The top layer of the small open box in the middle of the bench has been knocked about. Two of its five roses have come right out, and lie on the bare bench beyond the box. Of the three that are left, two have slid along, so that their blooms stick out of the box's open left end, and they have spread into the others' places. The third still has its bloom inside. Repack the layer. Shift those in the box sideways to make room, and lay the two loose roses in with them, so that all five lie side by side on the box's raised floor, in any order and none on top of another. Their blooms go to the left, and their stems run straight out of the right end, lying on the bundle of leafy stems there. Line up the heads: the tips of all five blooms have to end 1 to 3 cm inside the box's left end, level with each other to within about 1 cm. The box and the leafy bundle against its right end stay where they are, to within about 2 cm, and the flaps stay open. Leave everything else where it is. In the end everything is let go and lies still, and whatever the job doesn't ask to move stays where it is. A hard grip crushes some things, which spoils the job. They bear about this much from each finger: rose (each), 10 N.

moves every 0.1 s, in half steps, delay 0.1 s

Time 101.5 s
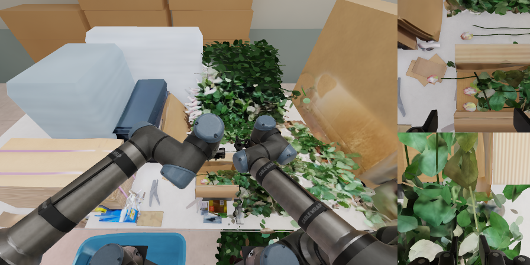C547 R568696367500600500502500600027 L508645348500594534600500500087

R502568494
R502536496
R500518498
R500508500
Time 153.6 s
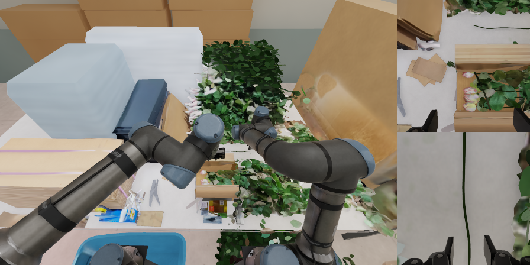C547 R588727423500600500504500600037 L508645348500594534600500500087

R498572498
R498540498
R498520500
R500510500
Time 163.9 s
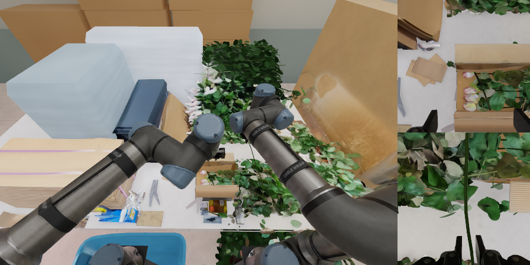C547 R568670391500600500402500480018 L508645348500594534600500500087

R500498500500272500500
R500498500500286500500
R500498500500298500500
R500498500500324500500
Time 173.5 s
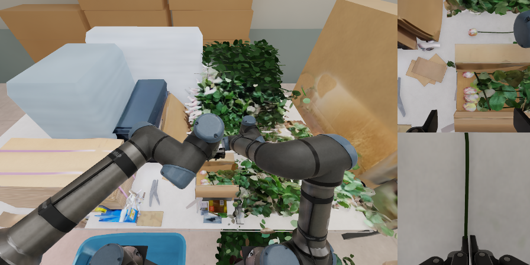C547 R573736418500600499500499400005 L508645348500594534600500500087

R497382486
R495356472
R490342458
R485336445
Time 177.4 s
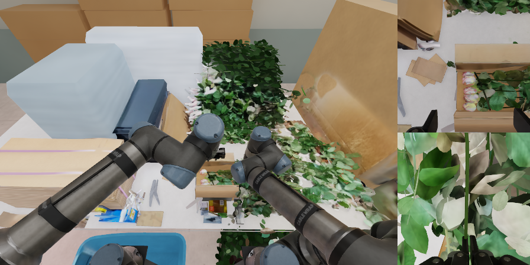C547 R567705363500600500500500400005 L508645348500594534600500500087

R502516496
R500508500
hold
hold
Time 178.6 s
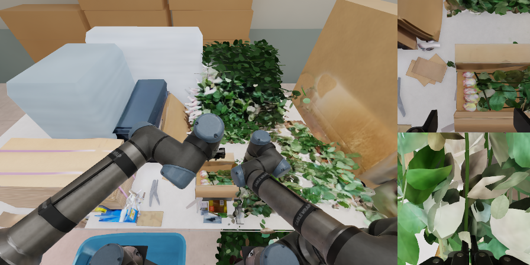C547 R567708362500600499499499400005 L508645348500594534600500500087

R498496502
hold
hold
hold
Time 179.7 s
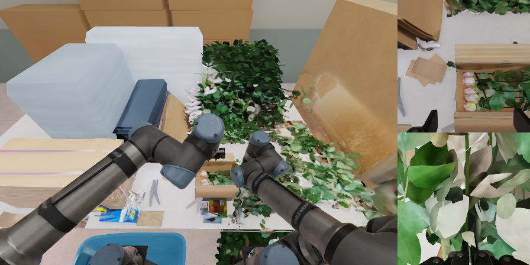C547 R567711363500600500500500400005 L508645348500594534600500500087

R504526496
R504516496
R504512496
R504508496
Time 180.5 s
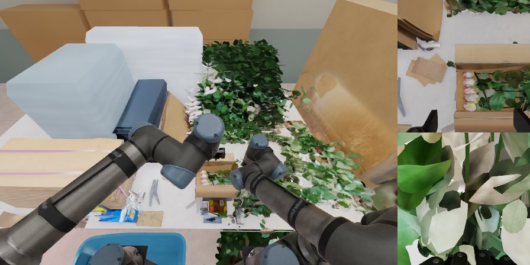C547 R567715362500600500500500400005 L508645348500594534600500500087

hold
R500498500500500500514
R500498502500500500507
R500498502500500500507
R500498502500500500507
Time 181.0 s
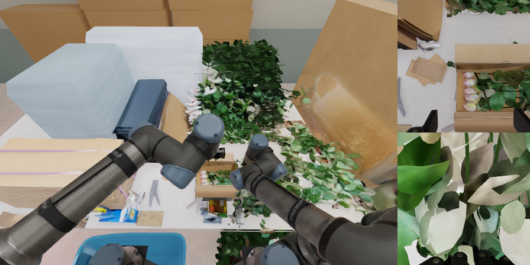C547 R567715362500600499499499400016 L508645348500594534600500500087

hold
R498498504
R498498504
hold
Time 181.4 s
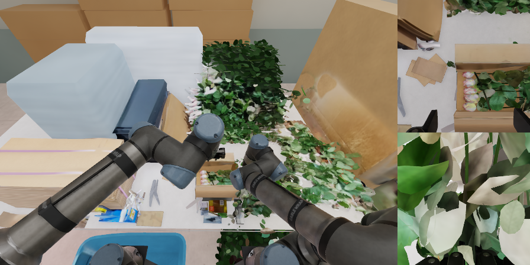C547 R567714362500600499499499400012 L508645348500594534600500500087

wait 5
R500476500
R500450498
R522414499500500500518
R544386498500500500518
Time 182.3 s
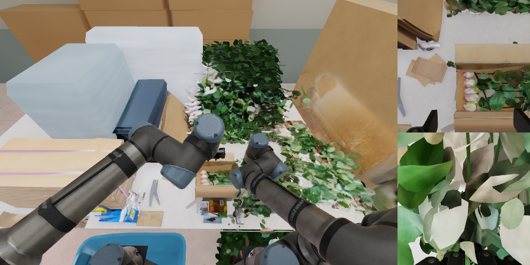C547 R567711363500600499500499400012 L508645348500594534600500500087

R582380498500500500518
R610380497500500500518
R616396496500500500506
R612412496
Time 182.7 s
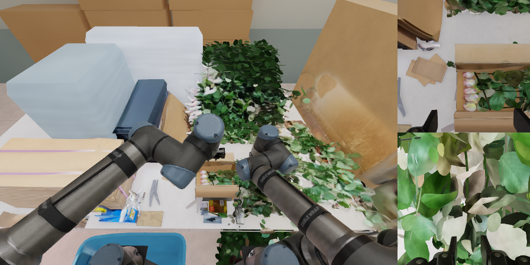C547 R577697363500600499500499400030 L508645348500594534600500500087

R582438496
R554460497
R530478497
R516488497
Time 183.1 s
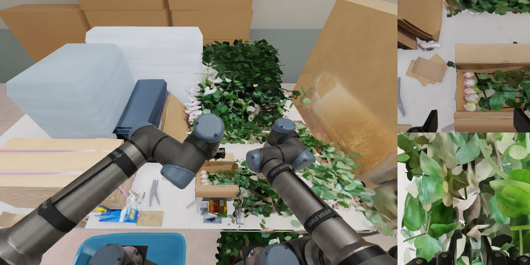C547 R586690362500600499500499400030 L508645348500594534600500500087

R508494498
R504496498
R500500500
hold
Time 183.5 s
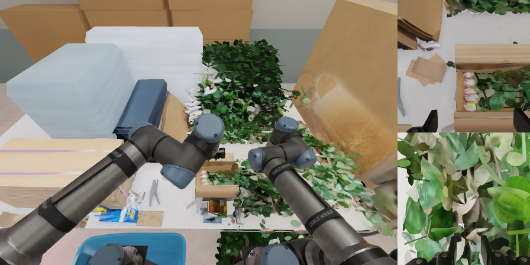C547 R588689362500600499500499400030 L508645348500594534600500500087

hold
hold
hold
hold
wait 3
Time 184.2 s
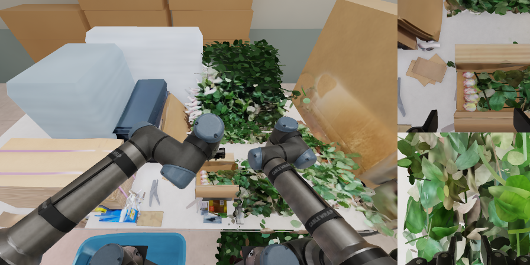C547 R587689363500600500499500400030 L508645348500594534600500500087

hold
hold
hold
hold
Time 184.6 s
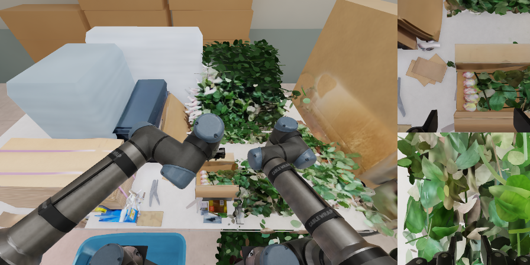C547 R587689363500600500500500400030 L508645348500594534600500500087

hold
hold
hold
hold
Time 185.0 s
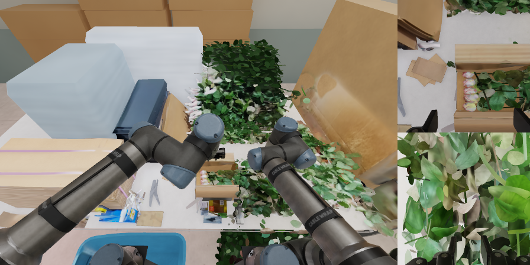C547 R587690362500600500500500400030 L508645348500594534600500500087

hold
hold
hold
hold
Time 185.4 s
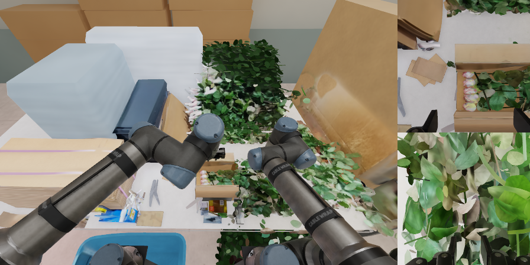C547 R587690362500600499500499400030 L508645348500594534600500500087

done
